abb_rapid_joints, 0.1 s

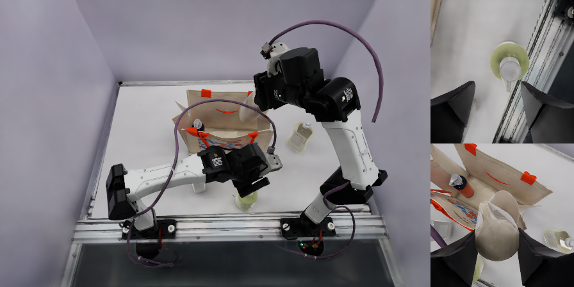R joints 40 96 140 -79 11 6, 297 -96 432, 73 37 -57, 46 -89 3, 47. L joints -74 91 86 -51 -3 -2, 118 -59 208, 21 -54 -82, -94 -33 -2, 60. Camera -167 50 963, 50 0 -87, -1 -100 0
T_ROB_R: MoveAbsJ [39.5,95.5,140.1,-78.8,11.4,5.7], vmax, fine, tool0;
T_ROB_R: g_MoveTo 46.7;
T_ROB_L: MoveAbsJ [-73.9,90.5,85.9,-50.9,-3.1,-1.6], vmax, fine, tool0;
T_ROB_L: g_MoveTo 60.1;

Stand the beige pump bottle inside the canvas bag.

T_ROB_R: MoveAbsJ [39.7,94.5,139.7,-74.4,11.6,5.9], vmax, fine, tool0;
T_ROB_R: g_MoveTo 0.8;
T_ROB_L: MoveAbsJ [-75.3,90.7,84.7,-49.3,-0.9,-0.5], vmax, fine, tool0;
